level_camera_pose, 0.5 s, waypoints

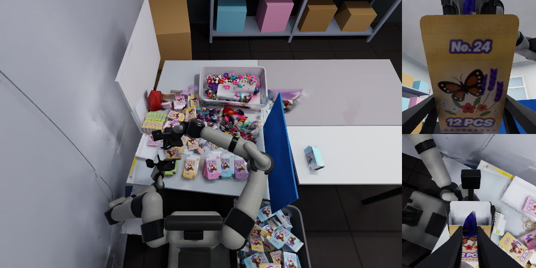R -178 906 456, -55 81 -21, -35 0 94, 15. L -161 1011 463, 57 -80 20, 34 1 -94, 64. Camera 1300, -1 86 50, 100 1 0
R455727364445581479465500594015 L460753366557420520534501406064

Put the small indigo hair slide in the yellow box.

R452730363444581481466499594008 L460753366557420519534501406053
